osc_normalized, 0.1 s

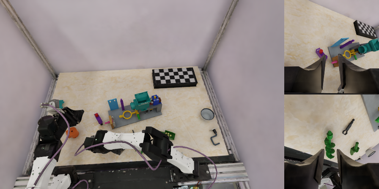R 160 40 69, 40 -23 -89, 76 -45 46, 32. L 292 257 235, 94 -23 -26, -8 -87 48, 32. Camera -131 -43 983, 56 -3 -83, -6 -100 0

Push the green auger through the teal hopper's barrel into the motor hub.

[0.019, -0.004, -0.037, 0.000, 0.000, 0.000, 0.30, 0.000, 0.000, 0.000, 0.000, 0.000, 0.000, 0.31]
